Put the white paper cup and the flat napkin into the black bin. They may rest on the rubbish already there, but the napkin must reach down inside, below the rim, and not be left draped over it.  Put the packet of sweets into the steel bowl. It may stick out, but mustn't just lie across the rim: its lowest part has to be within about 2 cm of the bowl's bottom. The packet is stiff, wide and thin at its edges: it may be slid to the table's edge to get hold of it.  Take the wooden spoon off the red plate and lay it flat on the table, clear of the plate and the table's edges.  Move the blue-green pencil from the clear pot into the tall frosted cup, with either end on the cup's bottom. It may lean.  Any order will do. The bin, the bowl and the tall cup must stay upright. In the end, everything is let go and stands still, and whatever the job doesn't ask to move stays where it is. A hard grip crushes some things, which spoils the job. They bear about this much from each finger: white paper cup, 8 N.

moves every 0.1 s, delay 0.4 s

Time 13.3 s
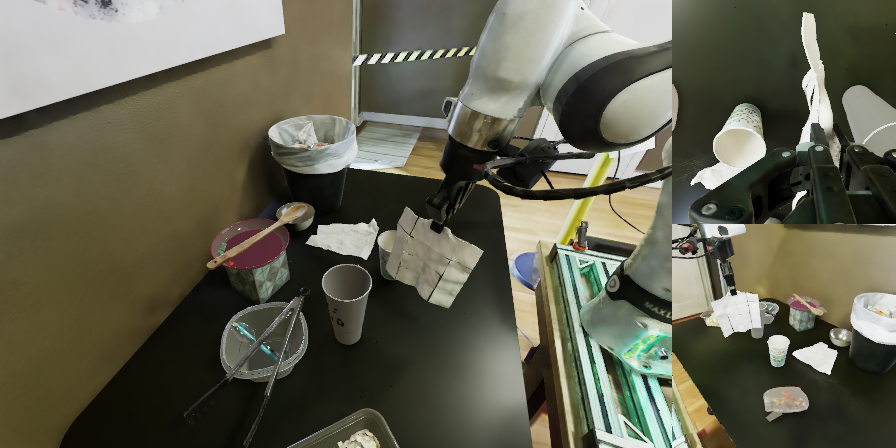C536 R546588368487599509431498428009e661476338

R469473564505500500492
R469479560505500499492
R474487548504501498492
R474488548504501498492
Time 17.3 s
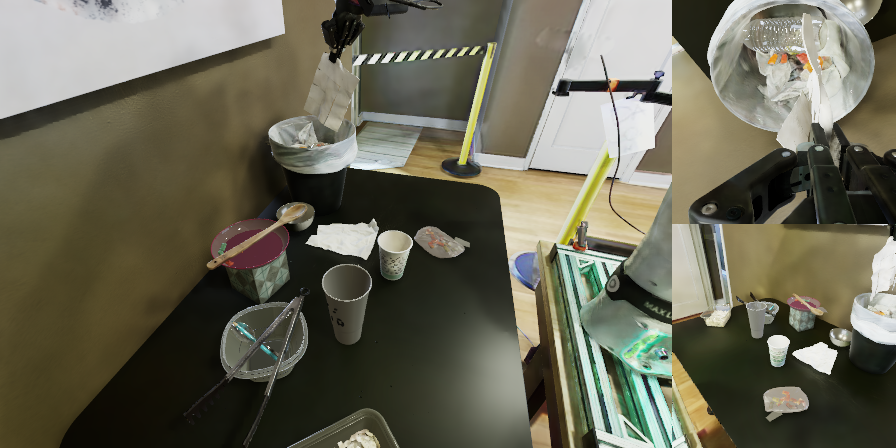C536 R499540480468591527431498427009e603488375

R485508535503501499492
R486508532503501499492
R487508529503501500492
R489508524
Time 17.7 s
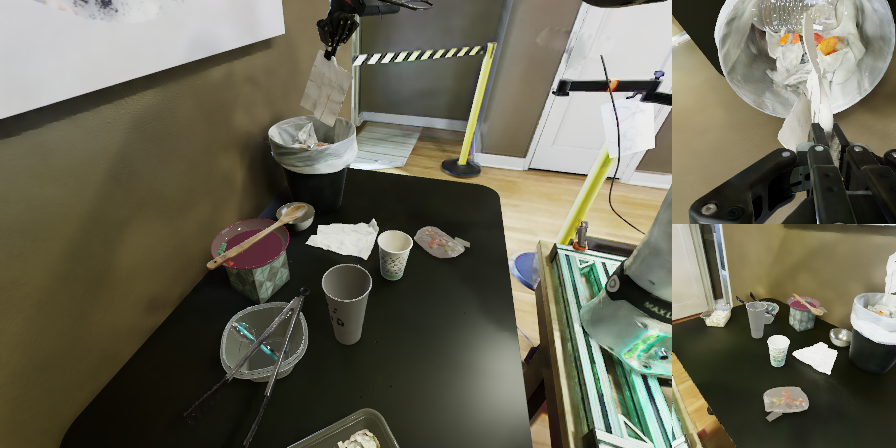C536 R496540489468590529431498427009e597494381

R490509523
R491509522
R491509522
R491509521
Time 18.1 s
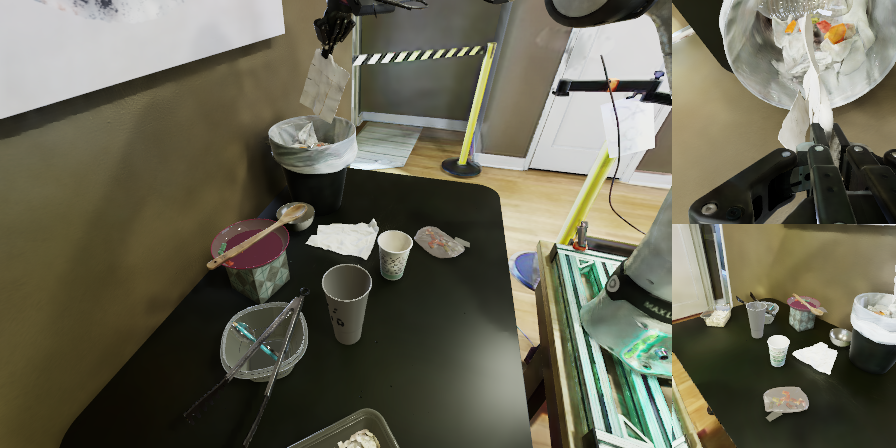C536 R494540494467590529431499428009e594499386

R492509521
R492510519503501499492
R493510517
R494510515
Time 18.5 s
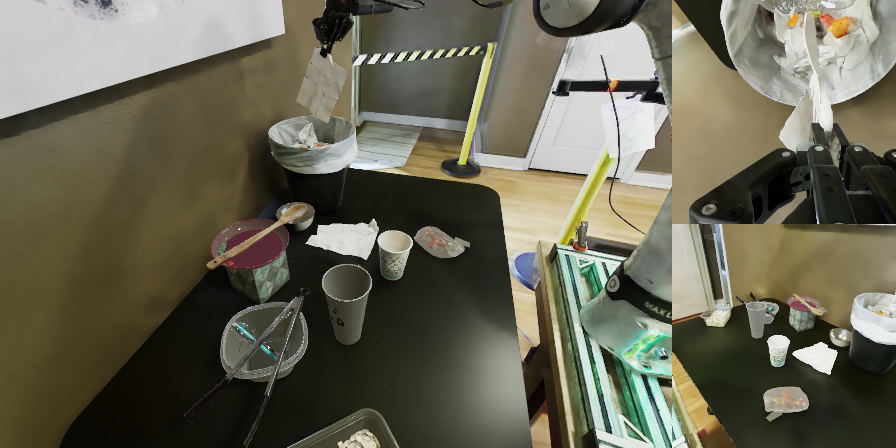C536 R493540496467590529431498428009e593502388

R495510513
R495510513
R496510513
R496509512
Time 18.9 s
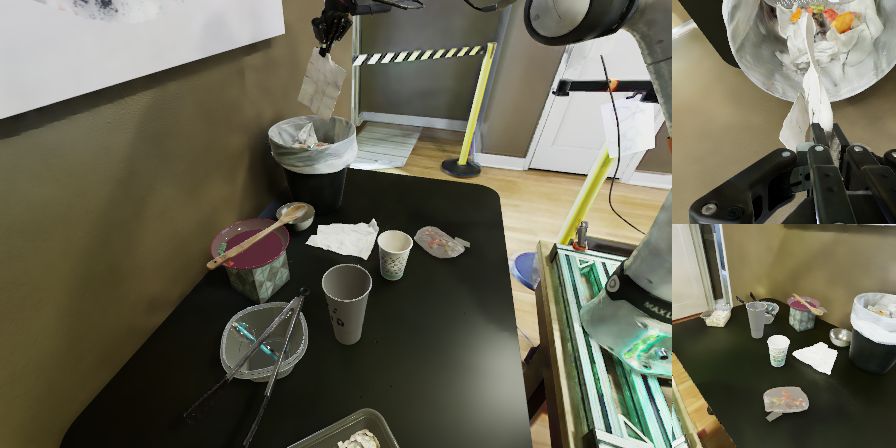C536 R492540498467590530431499428009e592504390

R496505510
R497500506
R499497503
R501496501
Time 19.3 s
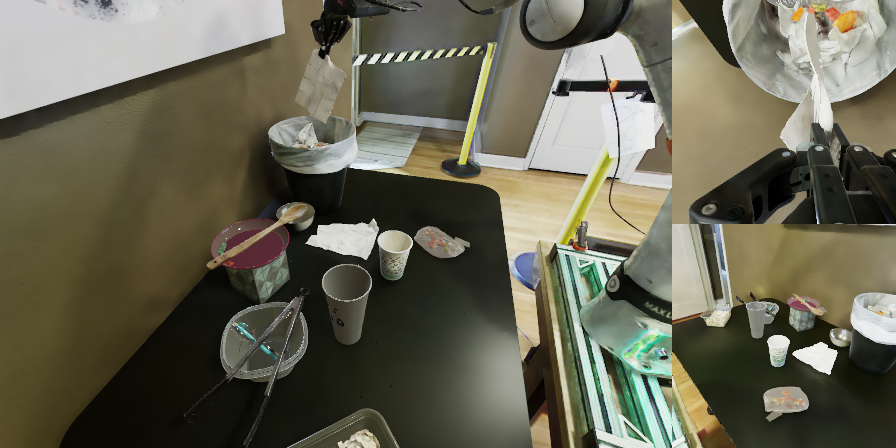C536 R491541499468590530431499428009e591506391

R502497500
R503498500
R503500500
R503501499
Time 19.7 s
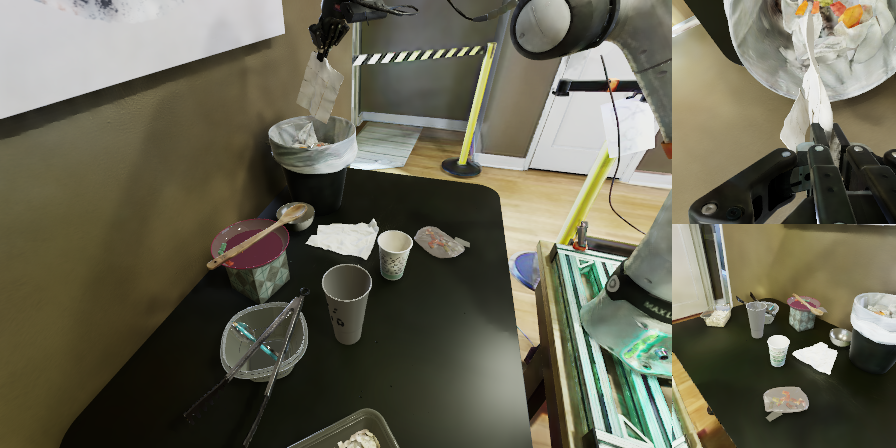C536 R490543501467589531431500428009e590509392

R502501499
R502501498
R502501498
R501501498
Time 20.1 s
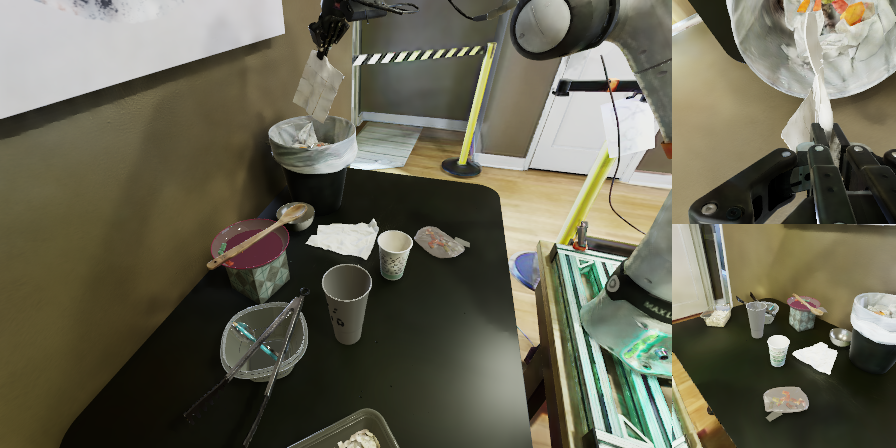C536 R490542502468589532431501428009e590509392

R501501498
R501501498
R501501498
R501500498
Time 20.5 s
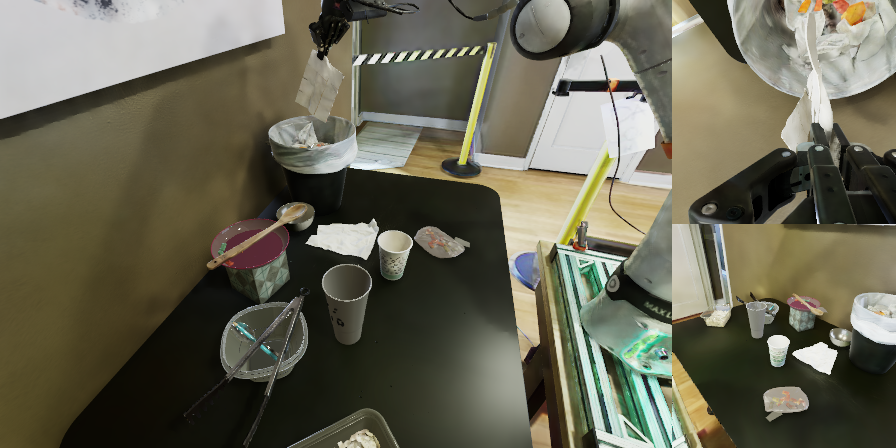C536 R490542502468589532430501428009e590509392

R501500498
R501499498
R501499498
R500498499
